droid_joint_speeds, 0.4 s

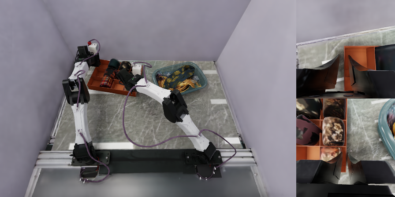R joints 48 146 131 -43 42 45, 458 73 74, 76 -15 -64, -18 -98 2, 15. L joints 8 155 137 -19 16 11, 677 375 53, 80 -15 -58, -18 -98 1, 26. Camera -119 10 858, 51 -2 -86, -1 -100 2

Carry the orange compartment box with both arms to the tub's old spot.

[0.00, 0.00, 0.00, -0.01, 0.00, 0.00, 0.81, 0.00, 0.00, 0.00, 0.00, 0.00, 0.00, 0.68]
